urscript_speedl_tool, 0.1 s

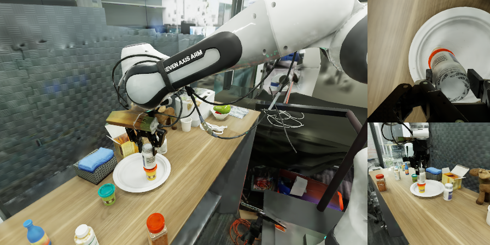R -125 402 507, 0 100 -3, -95 1 31, 46. Camera 530, 0 49 87, 100 0 0

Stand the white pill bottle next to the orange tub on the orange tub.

speedl(in_tool([0.000, 0.002, -0.005, 0.00, 0.00, 0.00]), a=5)
rq_move(237)
